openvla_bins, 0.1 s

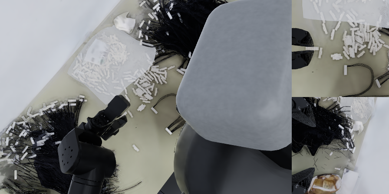R 256 -389 771, -54 -2 84, 29 -94 16, 92. L -87 70 904, 31 -14 94, 69 71 -13, 6. Camera 937, 0 -17 -99

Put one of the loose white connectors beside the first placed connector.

128 128 128 128 128 128 255 132 132 126 129 133 150 0
